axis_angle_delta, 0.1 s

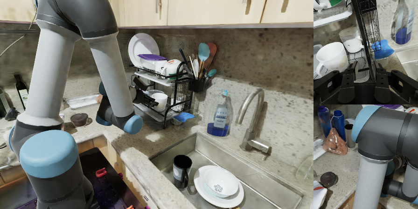R 500 165 361, 88 -5 -47, -17 -96 -21, 30. Camera -14 -401 700, 62 66 -42, 73 -68 3

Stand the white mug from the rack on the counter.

position: 3.5 5.5 0.0; rotation: -0.76 -0.43 0.48 5.1; gripper: 3.0
